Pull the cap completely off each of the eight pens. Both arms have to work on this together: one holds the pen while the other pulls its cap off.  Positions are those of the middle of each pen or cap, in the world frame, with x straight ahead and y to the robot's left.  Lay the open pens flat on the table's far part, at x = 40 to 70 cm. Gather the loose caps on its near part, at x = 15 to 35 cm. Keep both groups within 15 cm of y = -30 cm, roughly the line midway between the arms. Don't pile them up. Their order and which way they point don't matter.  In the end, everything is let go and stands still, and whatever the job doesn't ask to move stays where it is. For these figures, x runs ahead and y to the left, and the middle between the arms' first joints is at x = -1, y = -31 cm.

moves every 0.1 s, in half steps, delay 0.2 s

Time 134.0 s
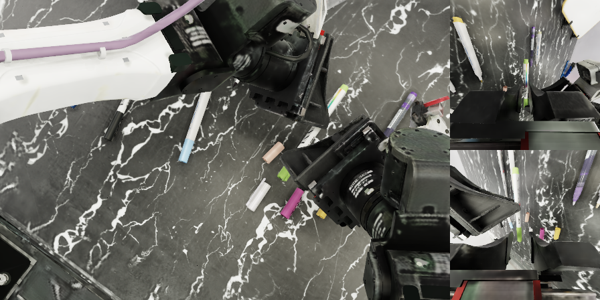C579 R522673285472571565565563458038 L527675298570572503567437460009

R494500502
R494500502
R497498502
R500498503
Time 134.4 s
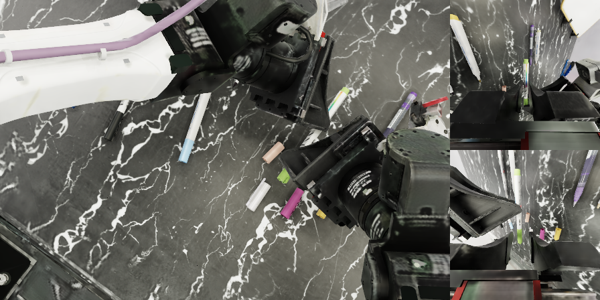C579 R522673285473571565565564458038 L527675298570571502566436460009

hold
hold
hold
R497496502500500500462
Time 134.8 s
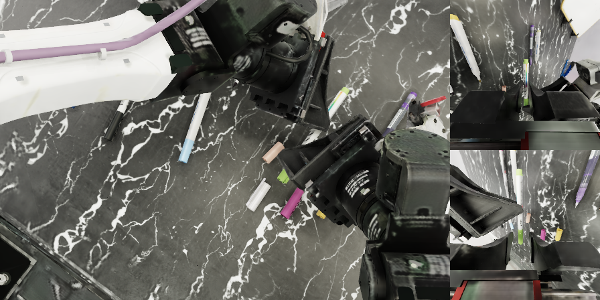C579 R521673286473570566565564459038 L527675298570571502566436460009

R495492504500500500462
R495492504500500500476
R495494504500500500491
R483494485494494505491 L513500520505494496492
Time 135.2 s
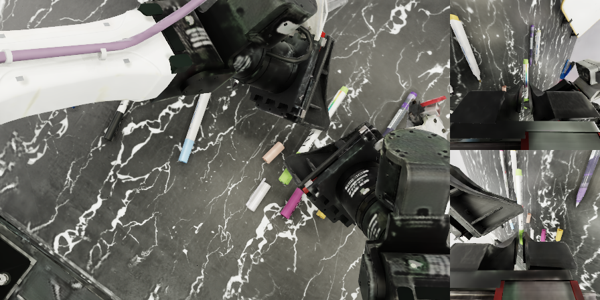C579 R521673286473570566565564459010 L527675298570571502566436460009

R470492465489488509491 L525500539511488491492
R458492449485484510491 L539500556514484489492
R447492432480480513491 L549498571520480487492
R436486426482476516491 L556494583522478485492
R425478421485474520491 L561482600526476482492
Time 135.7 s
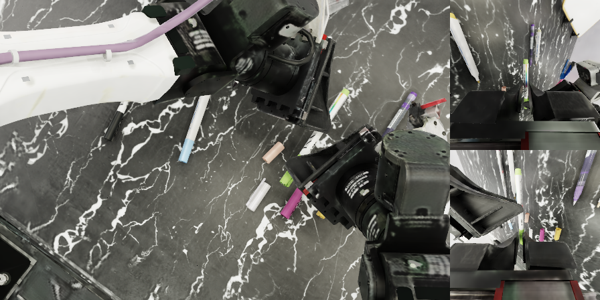C579 R522674285474572564565562457010 L527677297570572501566436461009

R464470442488480504491 L542476595529484498492
R520474464486492486491 L516476579528492513492
R561486474481500469491 L498482568529498530492
R580488482481502456491 L476500560529502543492
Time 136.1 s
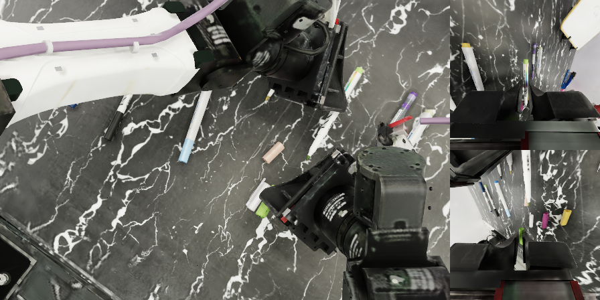C579 R514675276465576555566562457010 L534678306571569513568438460009

R597490487480502449491 L461524554528502555492
R602498481478502446491 L450540547524502560492
R605508475475502446491 L447548539524502563492
R606518473471502444491 L449548535522504564492
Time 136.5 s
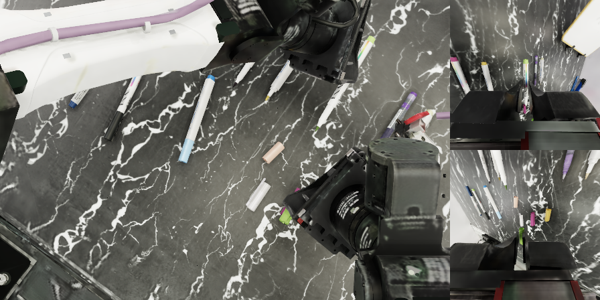C579 R522673275479584550574547452010 L535675314562575522574453453009

R596532473471500444491 L454544529524502563492
R583538476473500447491 L459540519522504557492
R566532481478498456491 L462532510518502549492
R550530486483498465491 L462528507515502542492
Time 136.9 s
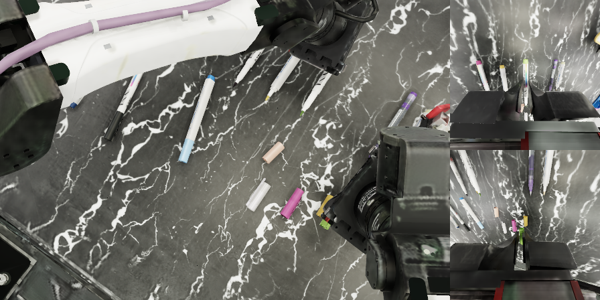C579 R533675274499591542581526448010 L532681319545585528582473449009

R534524491488498471491 L467522513513500533492
R523520494490498477491 L473518514511500527492
R516516498492496481491 L477516513510500523492
R514516499493496485491 L481510512509500518492
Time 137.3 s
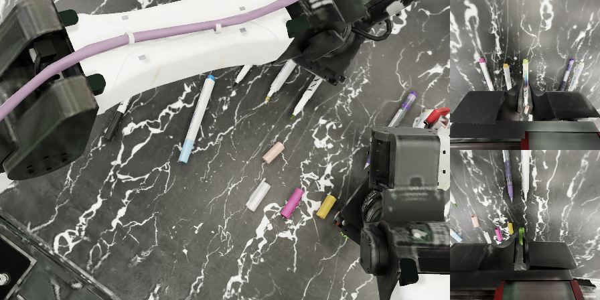C579 R540682271515593534583506445010 L530687319529590533584492447009

R513514500496496488491 L483510508508500514492
R512516499495496491491 L486510508507500512492
R509518498497496492491 L487512510507500509492
R508518494495496494491 L487514510507500509492
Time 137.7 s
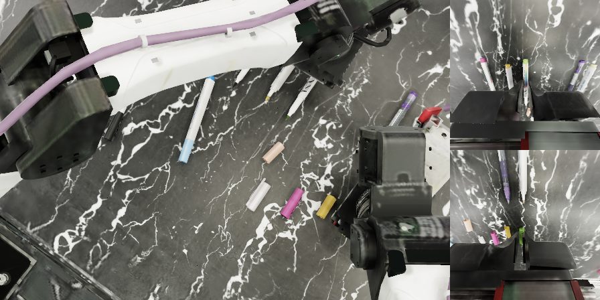C579 R540684272519593532584502445010 L529689319525591534585497447009

R507516489495496494491 L487512510506500508492
R507510489495496494491 L489510509506500508492
R505506491495496494491 L488510507505502509492
R507504492495496494491 L488510507505502509492
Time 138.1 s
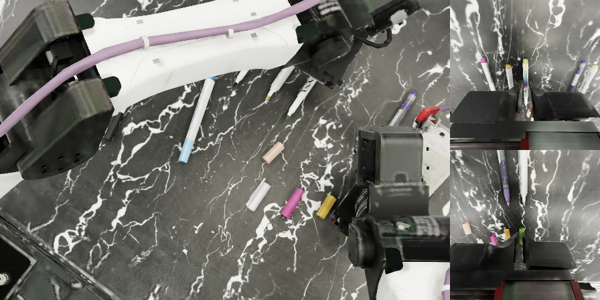C579 R541686272520592533584502445010 L529690319524590535585498447009

R507502492493496495491 L488510507505502509492
R505502491493498495491 L489510506503500508492
R504502492495498497491 L491504505502500506492
R502500493 L494500502
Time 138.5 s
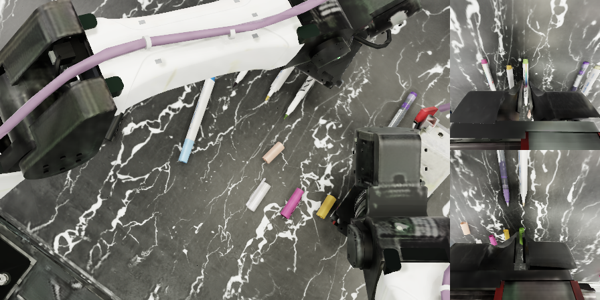C579 R541687272521592534584501446010 L528690320523590536584500446009

R502498496 L494498499
L496498498
L496498498
L497498500
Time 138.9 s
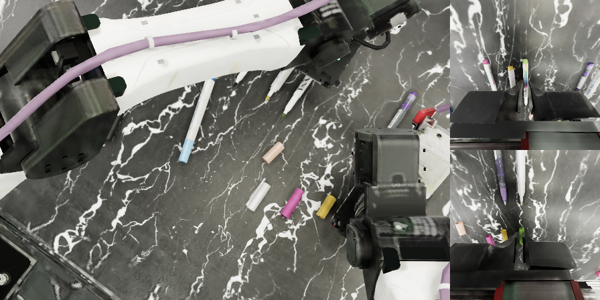C579 R541687271522592532585498447010 L527691320522590537584502446009

R500498503
R499496506
R499496506
R499496506
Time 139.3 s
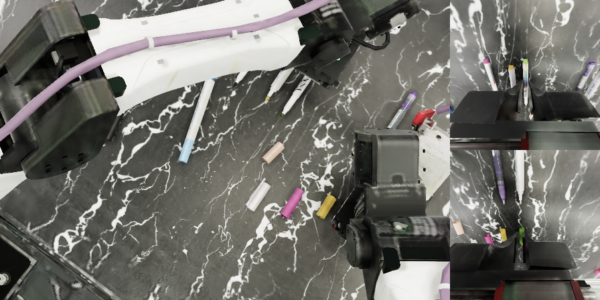C579 R541687271522593531585498447010 L527691320521591537584503446009

R499498506
R499498506
L504498502
L504498502
L504498502
hold
R500500500500502500514 L503498500500500497514
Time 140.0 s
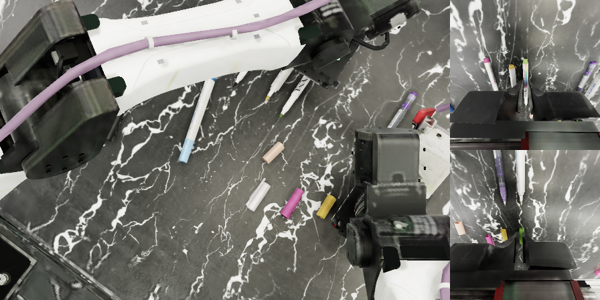C579 R541687271522592531585498447010 L527691320520591537584503446009

R500500500500502500512 L503498500500500497513
R500500500500502500511 L504498499500500497512
hold
hold
hold
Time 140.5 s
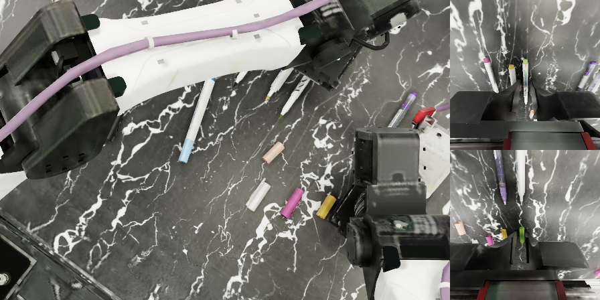C579 R541687271522592531585498447022 L527691320520591537584503446021

R500470500 L502462499
R500442500 L499426496
R497422502505500506500 L486390483500496500500
R493412501510500513500 L472362471500494500500
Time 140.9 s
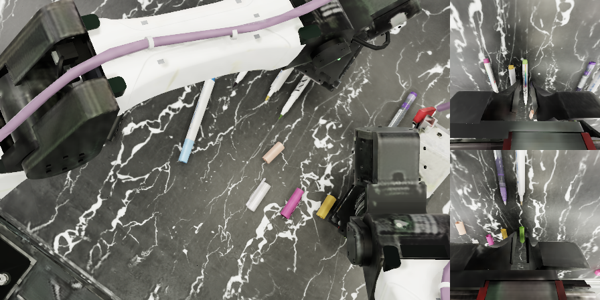C579 R541687271522593531585498447022 L527691320521591537584503446021

R486424498515500522500 L439384459498488501511
R478434505519500528500 L416404454500484500511
R475448510521500530500 L408430458502480499508
R471460512522500531517 L403462467501478502500
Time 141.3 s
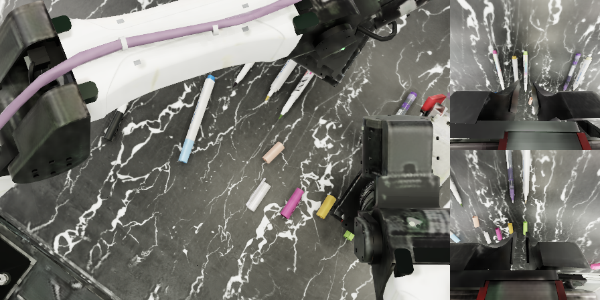C579 R540677273518592534585502448022 L524679317520591536585502447028

R470464516523500533517 L410486477503476500500
R468466518525500531512 L417500482504478499500
R468470518526500533500 L415500486505476496500
R465470520526500533500 L419494488507476492500
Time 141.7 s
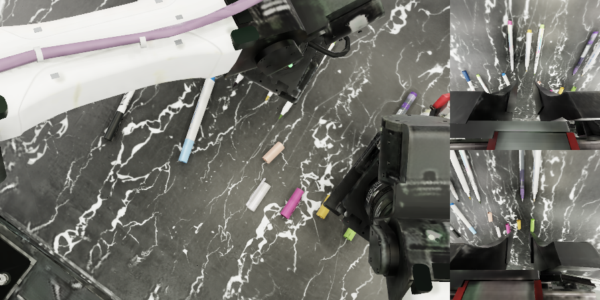C579 R537673275508591540584516448038 L509674310514592535589504454032

R466472519526500533500 L427490491508478491500
R465468523527500535500 L435498498508478491500
R465466523529498533500 L443508502509478493500
R467466523528498532500 L448518502506480495500
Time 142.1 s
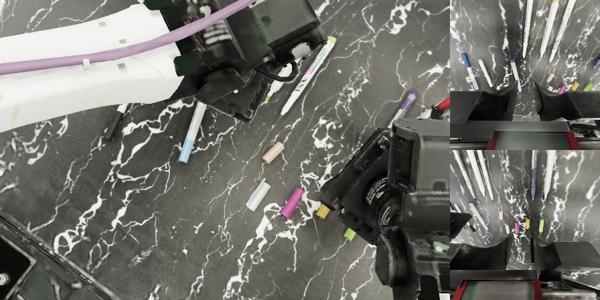C579 R534673277497588547580530448038 L497677306511593536592504460032

R467464523529498530500 L464522506506482495500
R472464522528498529500 L479520509506484495500
R474464518525498526500 L489516511508486494500
R478464517524498524500 L490512510506488495500
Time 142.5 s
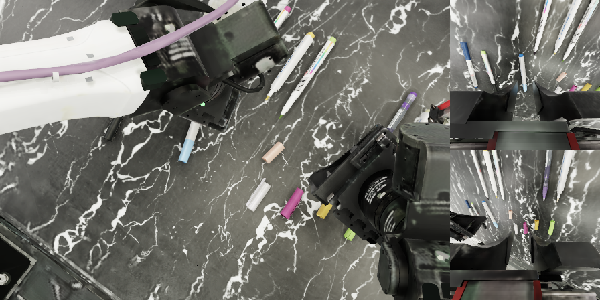C579 R530672279487584553575543451038 L490681304509593537594504466032

R481464515522498518500 L490510510508490497500
R481466512520498520500 L490508510506490498500
R483466511520498520500 L489512509504492499500
R482466509520498520500 L489514509506492501500
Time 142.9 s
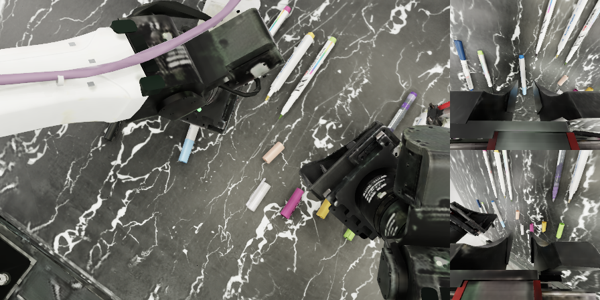C579 R528671281480579558571552453038 L490684304510592538595502468032

R485466510519498518500 L486518508504492502500
R488466507518498514500 L485514507504492502500
R491468505517498512500 L485512507502494503500
R494472499515498509500 L484510505504494505500
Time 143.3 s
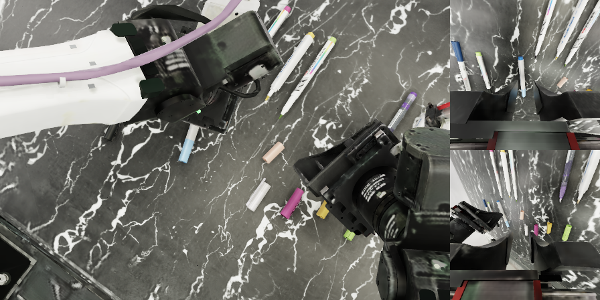C579 R526671283476576561567558454038 L491685305512591539595501469032

R496472498513498507500 L484508505504494505500
R498472497512496506500 L482510506502494506500
R499472498512496506500 L481510505502494506500
R499474498511498504500 L484508505501494504500
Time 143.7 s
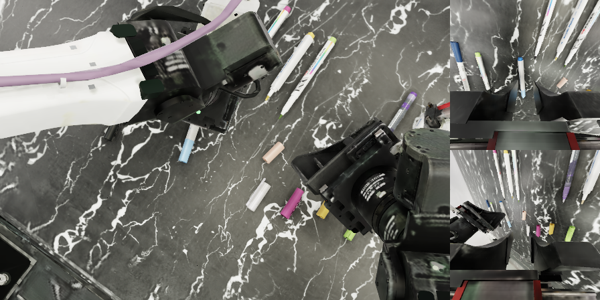C579 R525671283475574563566560455038 L491686305512591539595501469032

R498484501507498502500 L487506503501496504500
R497496500 L494502502
R497504500
R499506498
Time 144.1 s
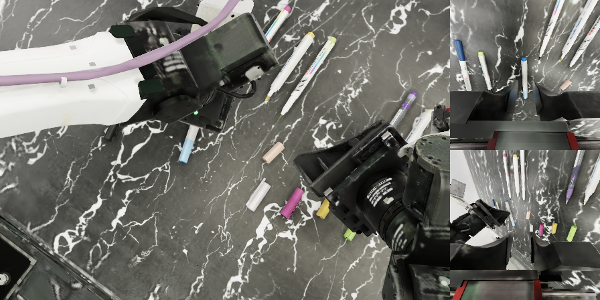C579 R525667283473570566565564459038 L489687305510591540596502471032

R499508498
R500508497
R500508497
R502506499
R502506499
R502506499
R502506499
R500506500 L495514497500498500500
R500506500 L493526495
R502506499 L493534495
R502506499 L500532497
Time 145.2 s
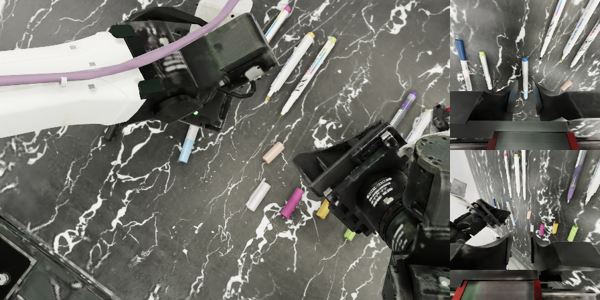C579 R525666283472569566565564460038 L489687305509591540596503472032

R502506499 L510526503
R499504498 L515522506502500493500
R499504498 L515524506502500493500
R499504498 L514532504502500493500
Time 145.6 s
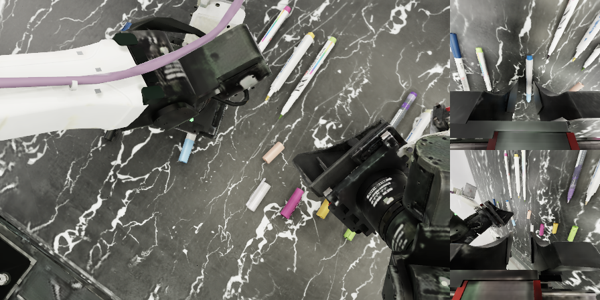C579 R525666283472569566565564460038 L486691304506592539596505473032

L514530504502500493500
L514530504502500493500
L514530504502500493468
L514530504502500493468
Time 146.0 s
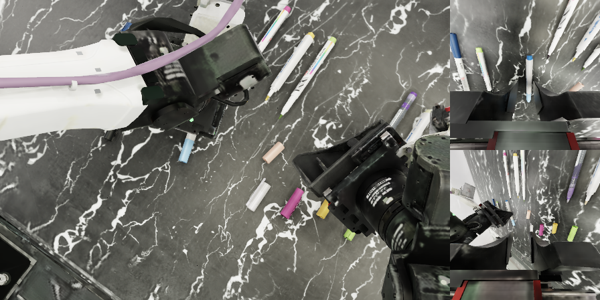C579 R525667283472570566565564459038 L486691304506592539596505473032

L508530504503500498480
L500530503503500500490
L500530503503500500490
L500530503503500500490
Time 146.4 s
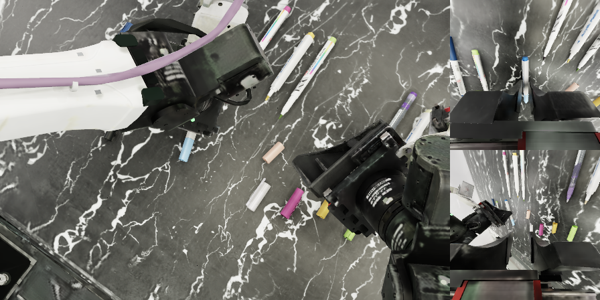C579 R525667283472570566565564459038 L488691304509591539596502472011

L500500503
L500470503
L500458503
L501430502500500497490
L508400504500502490490
L516384508502504483490
L542388502498510468490
L562406492491516459490
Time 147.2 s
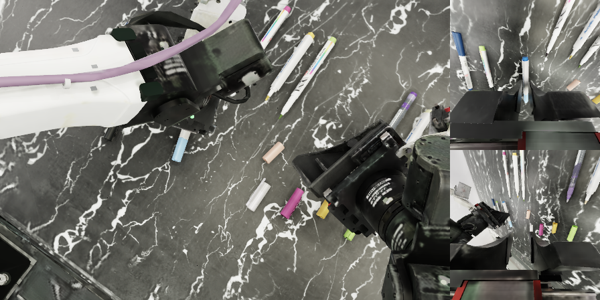C579 R525667283472570566565564459038 L486686304506592538596505473011

L586438480483522452490
L605456478482526448490
L596460486488522453490
L607464490489522450490
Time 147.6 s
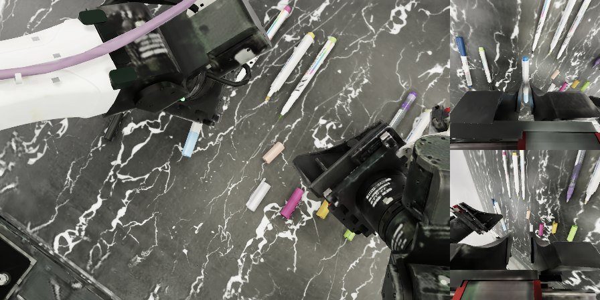C579 R525667283472570566565564459038 L492678303519592533595491470011

L615472488486524447490
L601476492490522455490
L608476491487522451490
L612470490485524448490
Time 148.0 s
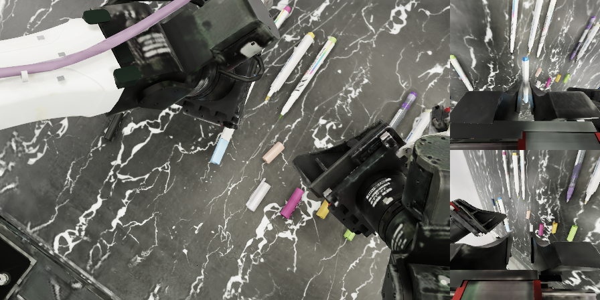C579 R525667283472570566565564459038 L500677301534590526591476466011

L600468495488520453490
L602466493488520453490
L599458493488518453490
L596454496491518453490
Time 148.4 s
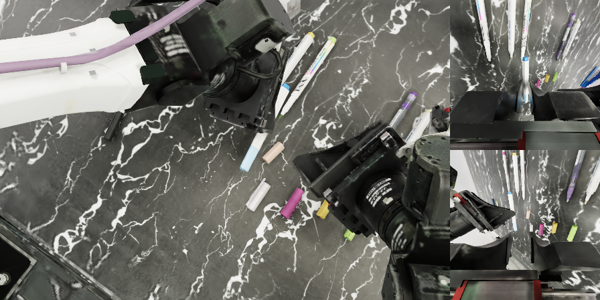C579 R525667283472570566565564459038 L511680298549586514583459463011

R494508505 L587454497492516458490
R489516509 L576454499493512462490
R487522513 L568454500494510467490
R487524516 L562454502495510468490
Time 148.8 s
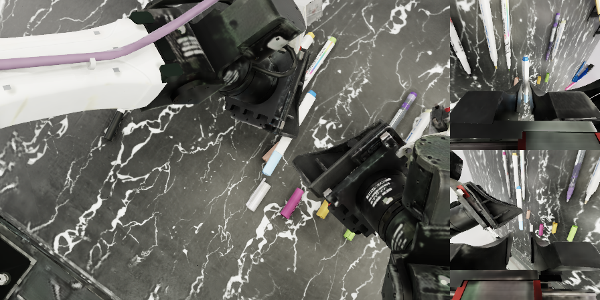C579 R525667283472570566565564459038 L518681297558581507576448462011

R486514514 L552454502498508471490
R486510514 L545456502500508474490
R486508514 L539456505501506476490
R486512514 L537458504501506479490
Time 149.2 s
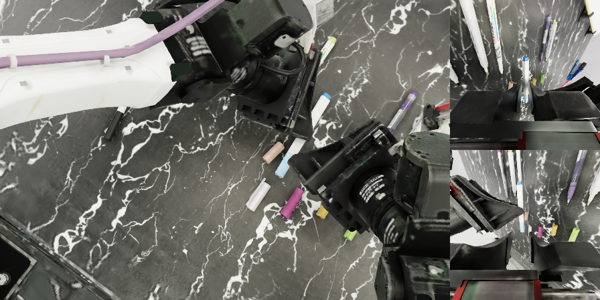C579 R524671284472571564565563458038 L522680296563578503573443462011

R484516512 L535458506502506480490
R486514511 L532460505501506482490
R489510509 L529464505502506483490
R492506506 L521474504502504486490
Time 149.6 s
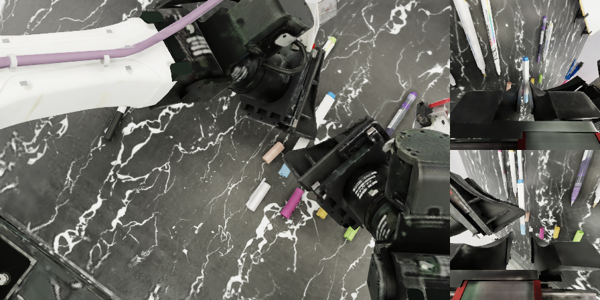C579 R523672285472571565565564458038 L524679296565576503571441462011

R494504505 L510488503501502494490
R495504504 L503496500
R494506502
R497506500
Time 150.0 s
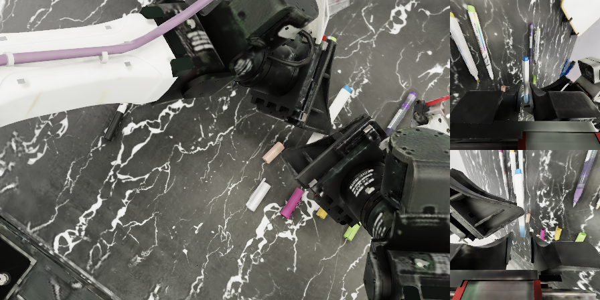C579 R522672286473570566565564458038 L527675297570571502566436460011

R499506498 L496504498
L496504498
L496504498
L496504501
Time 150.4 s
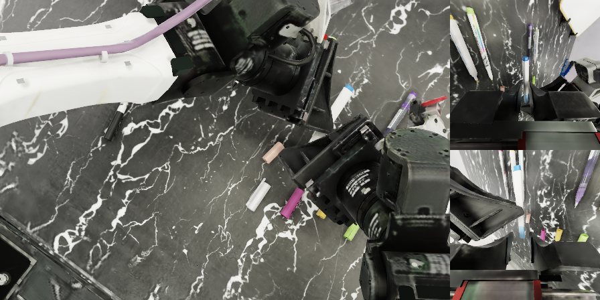C579 R522673286473570566565564459038 L527674297571571502565436460011

L496504501
L496504498
L497504500
hold
hold
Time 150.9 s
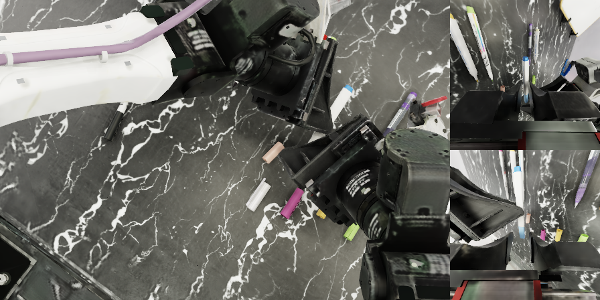C579 R522673286473570566565564459038 L527675297570571502566436460011

hold
hold
R500500500500500500462
R500500500500500500463
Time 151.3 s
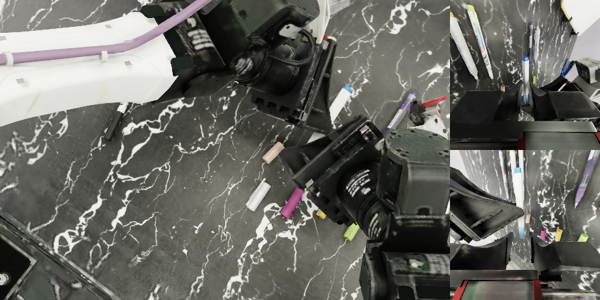C579 R522673286473570566565564459038 L527675297570572501566436460011

R500500500500500500476
R500498500500500500490
R500498500500500500490
R500500500500500500490
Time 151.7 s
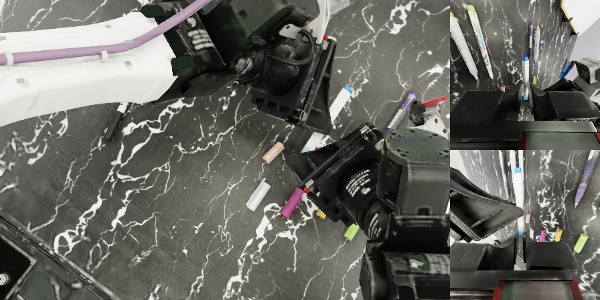C579 R522673286473570566565564459011 L527675297570572501566436460011

R488500481495494504490 L513500520506494495490
R476500460489488509490 L525500539513488490490
R464502444486482511490 L536500556516484488490
R454500429483480514490 L547494572522480485490
R446494422481478515491 L554488588526480482490
R445484427486478514490 L551478584524482481490
R474476441489488496491 L529484556522492498490
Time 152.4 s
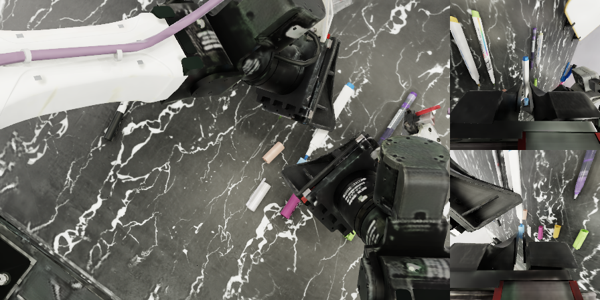C579 R520676281470573561564563456011 L530678300569572506568437462011

R500480449485494478491 L511494537522500515490
R520486451482498464491 L497508522523506533490
R531492452481502454491 L483526511523510545490
R539492459483502450491 L474542503519510554490
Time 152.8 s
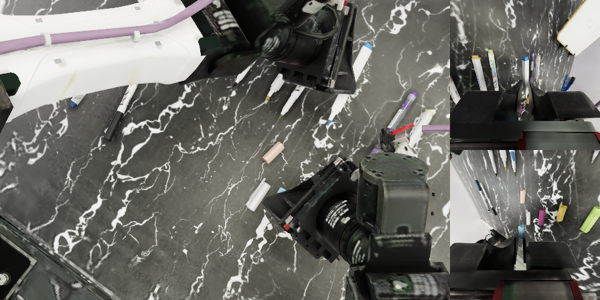C579 R515676274465577554566561456011 L535676310571569517569439461011

R544488463483502447491 L467552490519512559490
R545492467485502446491 L466554486518510562490
R545498470484502444491 L464550487518510562490
R540508473484502444491 L464548490518508562490
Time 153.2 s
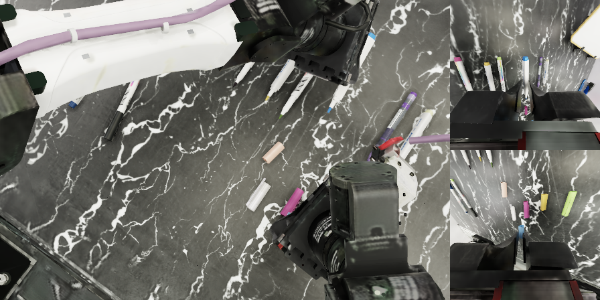C579 R518678267485589543577538449011 L536678314555580524578460453011

R537516479484502444491 L460546491518506562490
R531514488487502457491 L458536492513504549490
R529520492487502464491 L457534491509504541490
R528514496491504472491 L460528491506502533490
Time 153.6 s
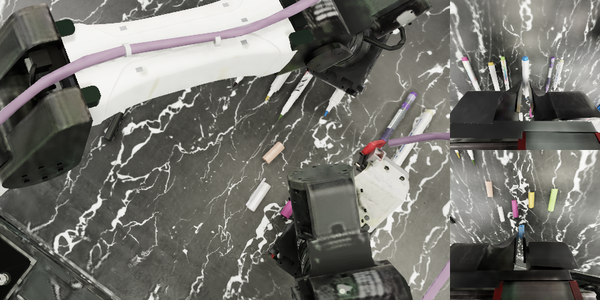C579 R520680264506593537584516448011 L536683314536588530584483448011

R521510501494504477491 L471524495507502528490
R515508503494502479491 L479522493506504523490
R512502503496502485491 L479518489505504519490
R511500504499502488491 L483518488503504513490
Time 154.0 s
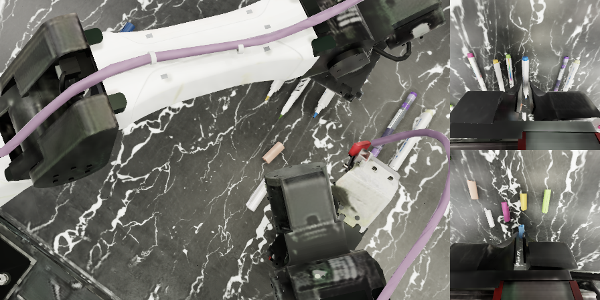C579 R521685262516593533585503448011 L533687314524591533585496448011

R511502504500502490491 L484518490503504510490
R510506503499502493491 L487520493502504509490
R508506504499502493491 L487524493502504509490
R510504503499502493491 L488522491501504507490
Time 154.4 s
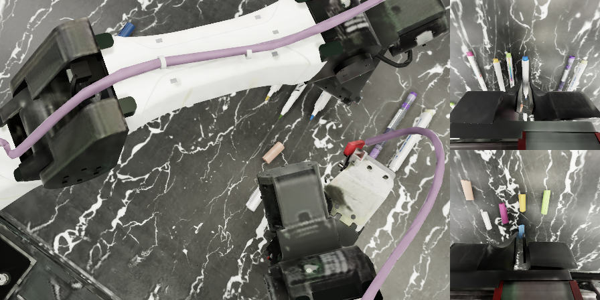C579 R522686262519593532585500448011 L532688314521592533585499448011

R508502501499502493491 L487522490501504507490
R508500501501502494491 L488520491501504507490
R507500499499502496491 L488520491501504507490
R509500498498502494491 L488520491501504507490
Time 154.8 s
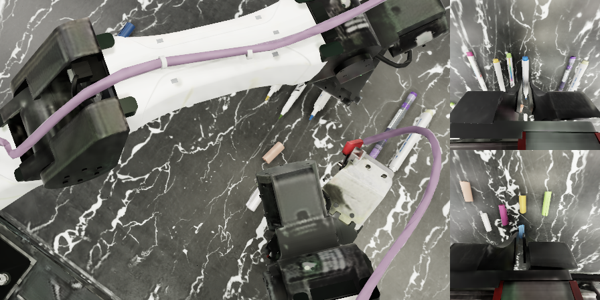C579 R522687263520593532585500448011 L532689314521592534585500448011

R509500498 L488520491501504507490
R506500498 L488518491501504507490
R503496498 L492514493
R502494499 L498506497
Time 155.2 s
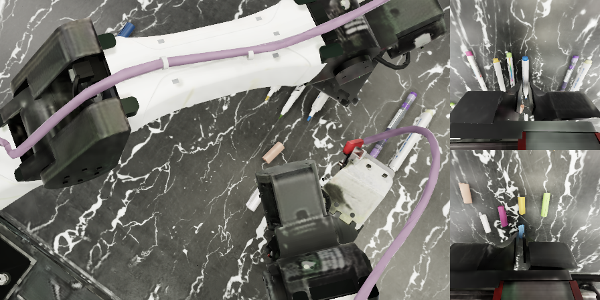C579 R522687263521592532585499447011 L532689313520592533585501448011

R500494500
R500494503
R498494504
R498496504
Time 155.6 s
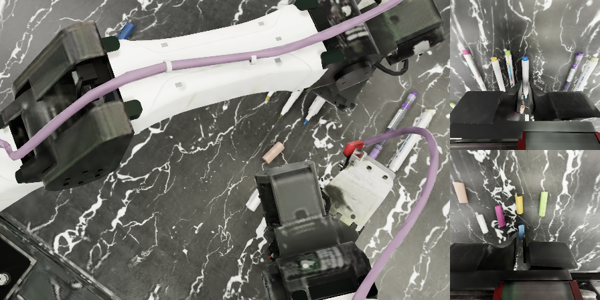C579 R523688262523592531585497447011 L531691312519592533584503446011

R500498503
R498498501
hold
R498498501501500502514 L500500500500500500514
